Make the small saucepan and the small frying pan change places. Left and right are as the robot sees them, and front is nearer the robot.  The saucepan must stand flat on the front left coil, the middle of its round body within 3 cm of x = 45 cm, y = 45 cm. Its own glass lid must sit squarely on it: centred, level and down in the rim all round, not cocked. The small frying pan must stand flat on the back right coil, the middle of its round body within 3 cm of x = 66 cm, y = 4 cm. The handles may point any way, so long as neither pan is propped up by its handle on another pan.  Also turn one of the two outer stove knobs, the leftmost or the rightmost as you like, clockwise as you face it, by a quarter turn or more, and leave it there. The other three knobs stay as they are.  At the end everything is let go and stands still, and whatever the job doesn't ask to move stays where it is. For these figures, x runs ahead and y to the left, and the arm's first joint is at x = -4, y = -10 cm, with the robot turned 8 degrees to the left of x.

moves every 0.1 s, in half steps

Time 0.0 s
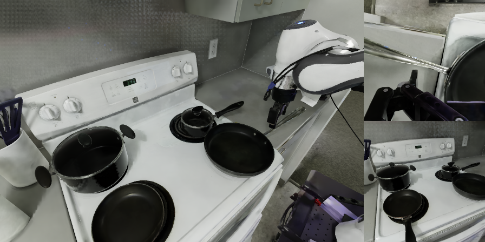C540 R595611380519598504433516428088e655507290

R479496484502490501460
R459492466503478503460
R439486449505466503460
R430482438507460506466
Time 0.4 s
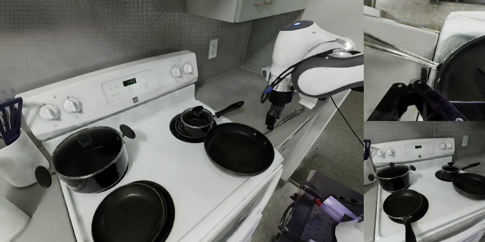C540 R588610376518598507440517422061e655507290

R439482440507462506476
R442482439508462508486
R440482438508460508500
R447486442506464508500
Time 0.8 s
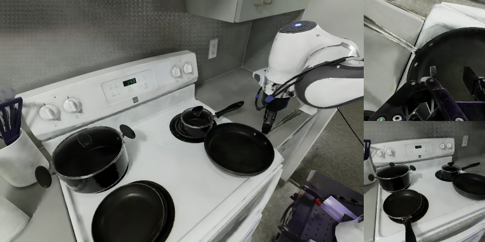C540 R578608368515598513455519413041e658507287

R444486440506462508500
R440486438506460508500
R445488444506464508500
R442488439507462506500
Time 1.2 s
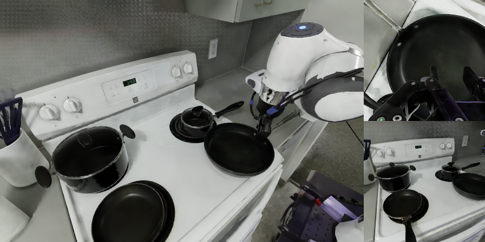C540 R568606360510598519471521407041e659507286

R440488438505460505500
R445490444505464505500
R441490443504462507500
R437490442504460507500
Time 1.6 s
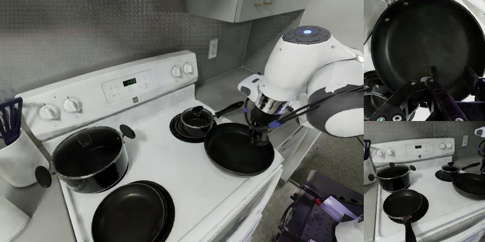C540 R559605352504597523488524404041e660508285

R444492446505464505500
R441494443505462505500
R435496441505460505500
R439498449505462505500
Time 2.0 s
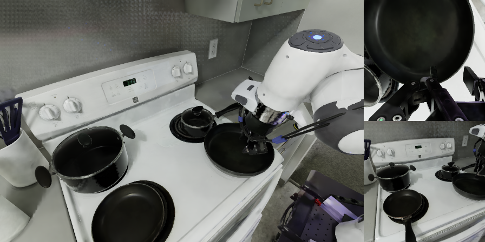C540 R550603343497596526505526404041e660508286

R436500446505462505500
R432502445505460503500
R436502452505464503500
R430502450507462504500
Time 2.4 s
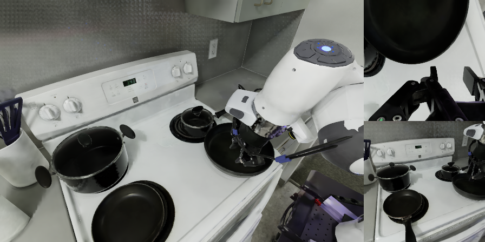C540 R541604334489596527521529407041e659507286

R425500449507460504500
R429500456508462502500
R425502453510460503500
R422504452510458503500
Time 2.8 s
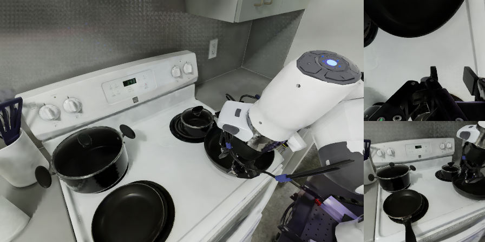C540 R532605326482594528537532413041e655507288

R427504456510462503500
R424508453508462502500
R420510450510460503500
R425510455508462502500
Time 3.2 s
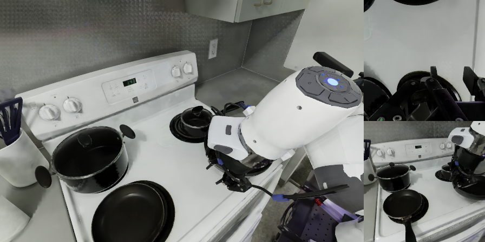C540 R522606318475593527551536422041e650506290

R422512452508462502500
R418514449508460502500
R424512453508462502500
R420516450509460505500
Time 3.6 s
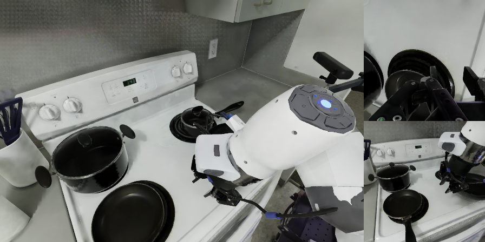C540 R513608310469592525564539434041e643507292

R417516447509460505500
R424516453509462505500
R424516451508462502500
R427514454508464502500
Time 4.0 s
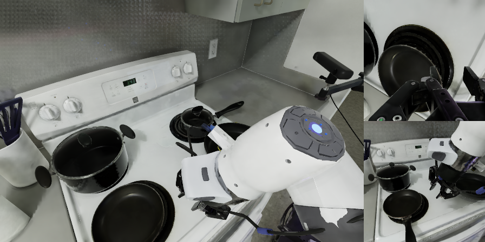C540 R503611303463590522574543448041e635507294

R430510459507468504500
R439510465505472503500
R448508472505476503500
R455506476504480501500
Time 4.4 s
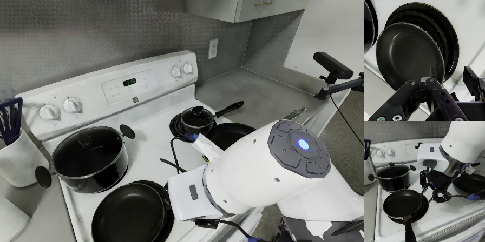C540 R496613297459589519579545458041e629509295

R462502480504482501500
R465500483504484501500
R469500485503486503500
R471500486503488503500
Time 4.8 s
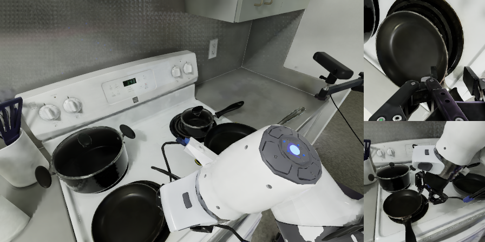C540 R493614295458589517581545463041e626509296

R471502486503488503500
R474502487504488501500
R477500492504490501500
R483498495504494501500
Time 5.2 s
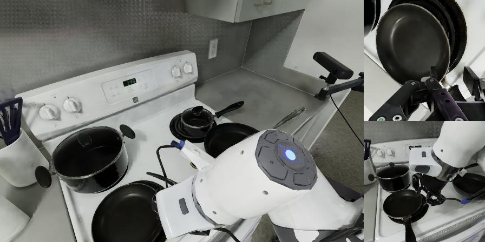C540 R491614293457589516582546466041e625510297

R484496498503496503500
R488496499
R488496499
R490498499
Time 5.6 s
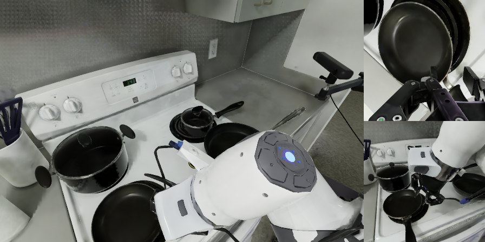C540 R490614293457589517583547468041e624510297

R492500498
R496500499
hold
hold
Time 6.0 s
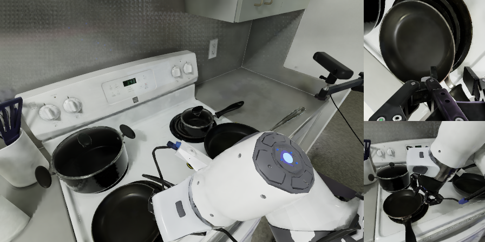C540 R489614293456588517583547469041e623510297

hold
hold
R497528503
R490558506
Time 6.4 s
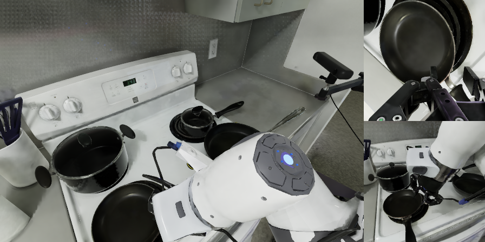C540 R489615293456588517582548468041e622511297

R490564506
R488576507
R486572507
R484562506
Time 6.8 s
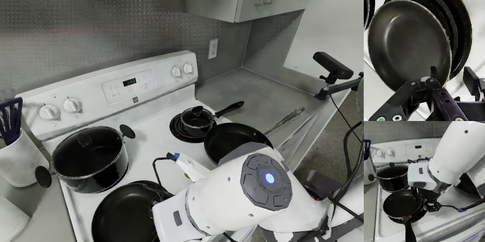C540 R488625294456588517582547468041e616513300

R484552504
R485540502
R485532502
R484524504
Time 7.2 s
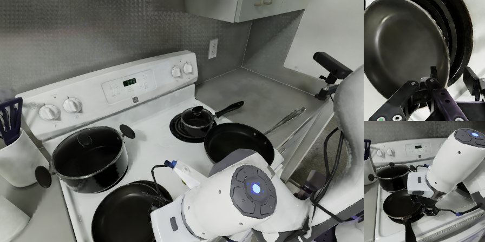C540 R487632294456588517582547468041e611516301

R486520505
R486516505
R486516505
R488516505
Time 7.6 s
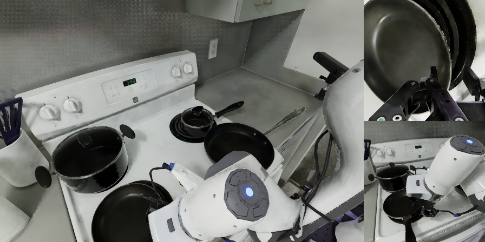C540 R485635295456588517582547468041e608517302

R489514503
R493508502
R493504502
R495500503
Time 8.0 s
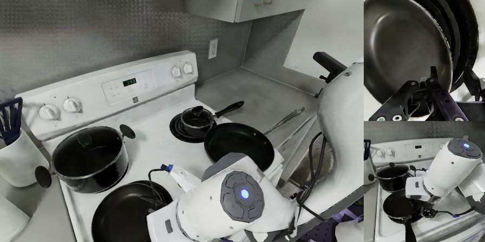C540 R484637295456588517582547468041e607518302

R497498503
hold
hold
hold
hold
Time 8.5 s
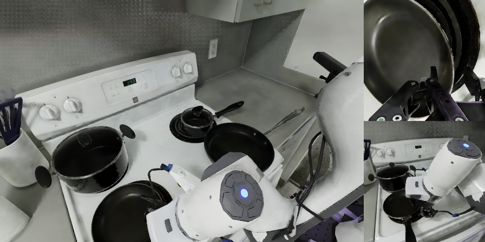C540 R484636295456588517582547468041e607518302

hold
hold
R500500500500498500460
R500500500500498500460
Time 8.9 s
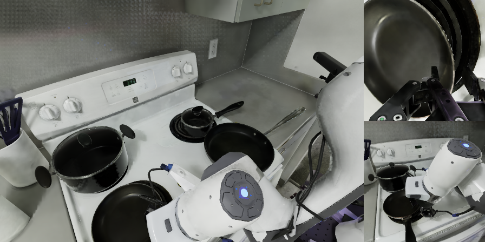C540 R484636295456588517582547468034e607518302

R500500500500500500461
R502500501501500498471
R502500501501500498481
R502500501501500498491
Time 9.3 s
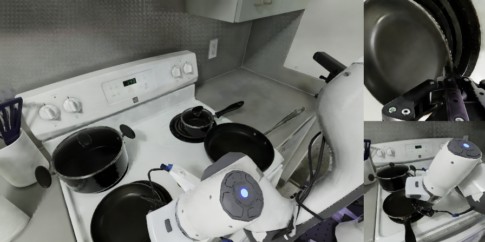C540 R484636295456588517582547468004e607518302

R502500501501500498495
R500500500501500498495
R502500501501500498495
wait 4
R505468505
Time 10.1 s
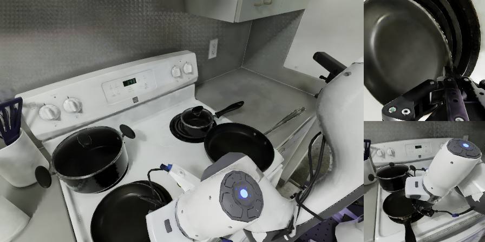C540 R484636295456588517583547468004e607518302

R507438512500504500495
R521430537499508502495
R535424561501512504495
R546430576501514504495
